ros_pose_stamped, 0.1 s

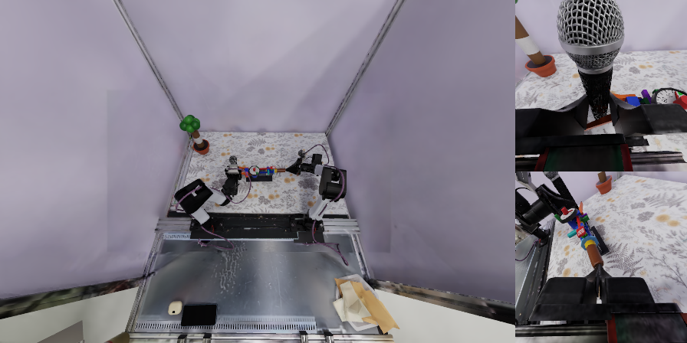R 349 -202 97, 26 95 -14, 88 -30 -38, 0. L 338 146 128, 100 3 1, 3 -100 -1, 37. Camera -175 -4 972, 50 0 -87, 1 -100 0
right_pose: {position: {x: 0.3487, y: -0.2019, z: 0.0972}, orientation: {x: -0.678, y: -0.331, z: -0.435, w: 0.492}}
right_gripper: {position: 0.0000}
left_pose: {position: {x: 0.3384, y: 0.1465, z: 0.1281}, orientation: {x: -0.704, y: -0.009, z: -0.710, w: 0.014}}
left_gripper: {position: 0.0372}

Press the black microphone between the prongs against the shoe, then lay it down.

right_pose: {position: {x: 0.3486, y: -0.2016, z: 0.0971}, orientation: {x: -0.678, y: -0.330, z: -0.434, w: 0.493}}
left_pose: {position: {x: 0.3388, y: 0.1328, z: 0.1311}, orientation: {x: -0.700, y: -0.011, z: -0.714, w: 0.001}}
left_gripper: {position: 0.0259}
